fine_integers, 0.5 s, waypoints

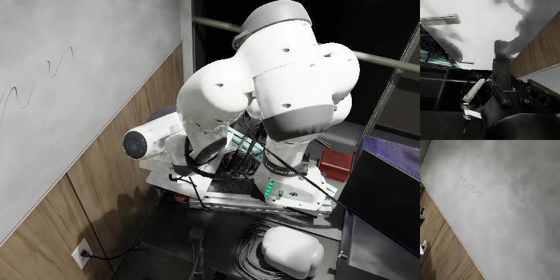R 349 -23 120, 6 -76 -64, 99 12 -4, 49. Camera -34 672 947, 25 -63 -74, -93 -37 0
34907,-2335,11956,15808,18106,-7776,4878

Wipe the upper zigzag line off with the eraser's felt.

33933,-5048,11561,15613,17493,-8424,887
